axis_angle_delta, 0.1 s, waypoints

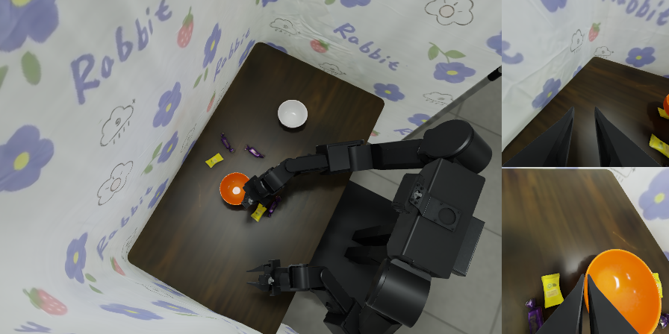R 452 136 77, 36 57 -74, 92 -35 18, 5. L 315 348 166, 78 45 -44, 50 -86 0, 31. Camera 353 290 1291, 11 -22 -97, -88 -48 1

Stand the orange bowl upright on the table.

right position: -3.5 6.7 0.8; rotation: 0.10 -0.18 0.98 8.5; gripper: 0.0
left position: 0.0 -0.1 0.0; rotation: -0.18 0.39 -0.90 0.8
